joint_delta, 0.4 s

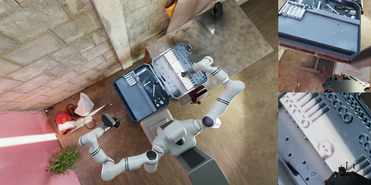R joints 58 39 -142 -69 -66 -83 227, 354 -369 67, 3 5 -100, -57 -82 -6, 3. L joints -43 -42 108 60 62 105 -109, 314 325 128, 1 -41 -91, -97 -24 10, 19. Camera 320 122 1086, 11 -6 -99, -51 -86 0

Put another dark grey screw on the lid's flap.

R438438494463505512455497 L500500500500500500500501
